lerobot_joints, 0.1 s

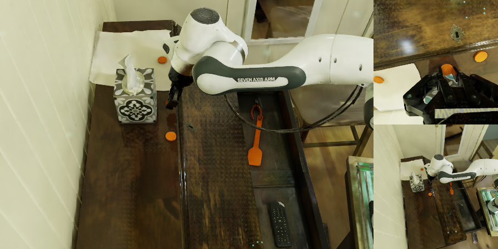R joints -7 27 -7 -79 8 122 -16, 753 -156 437, 27 0 -96, -1 100 0, 31. Camera 579 642 1374, 10 -61 -79, -99 -15 0
{"j1.pos": -7.4, "j2.pos": 26.8, "j3.pos": -6.9, "j4.pos": -78.9, "j5.pos": 8.4, "j6.pos": 122.1, "j7.pos": -16.4, "grip.pos": 35}

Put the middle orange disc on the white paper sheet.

{"j1.pos": -11.1, "j2.pos": 26.1, "j3.pos": -6.6, "j4.pos": -82.5, "j5.pos": 12.3, "j6.pos": 130.2, "j7.pos": -22.4, "grip.pos": 0}
